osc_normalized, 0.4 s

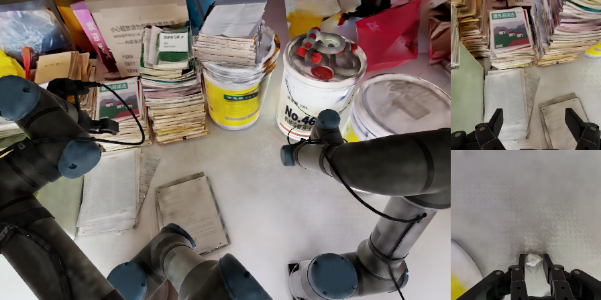R 518 -396 16, 14 -8 -99, 53 85 0, 29. L 372 352 421, 46 0 -89, 3 -100 2, 87. Camera -86 9 1005, 55 -2 -84, -4 -100 -1

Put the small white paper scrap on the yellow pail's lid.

[-0.034, 0.116, 0.196, 0.000, 0.000, 0.000, 1.00, 0.000, 0.000, 0.000, 0.000, 0.000, 0.000, -0.99]
